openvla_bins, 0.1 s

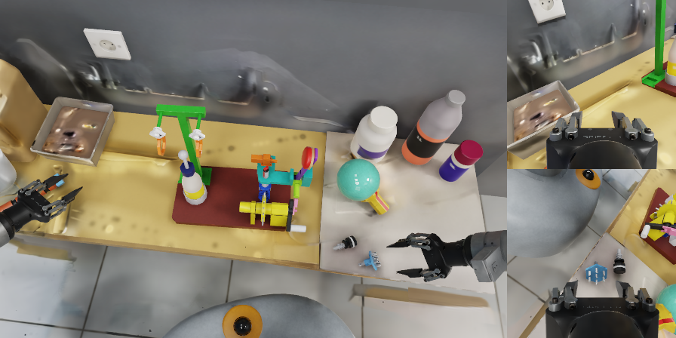R 330 209 925, -60 25 76, -38 -93 1, 61. L -443 34 972, 48 -47 74, 76 64 -9, 48. Camera 991, 0 -46 -89

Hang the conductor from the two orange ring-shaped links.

128 128 128 128 128 128 152 122 132 130 122 126 135 122
